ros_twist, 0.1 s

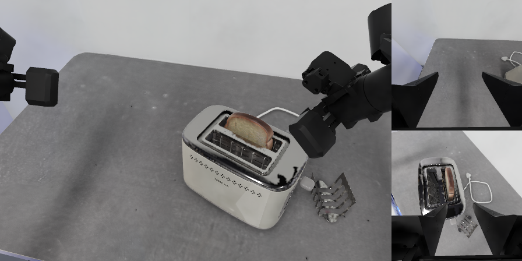R 375 -204 262, 40 41 -82, 81 -57 11, 51. L 352 317 282, 77 3 -64, 3 -100 -1, 86. Camera -31 -80 630, 68 13 -72, 19 -98 0

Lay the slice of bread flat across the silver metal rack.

right_twist: {linear: {x: 0.000, y: 0.003, z: -0.005}, angular: {x: -0.03, y: 0.00, z: 0.00}}
right_gripper: {position: 0.052}
left_twist: {linear: {x: 0.000, y: 0.000, z: 0.000}, angular: {x: 0.00, y: 0.00, z: 0.00}}
left_gripper: {position: 0.086}
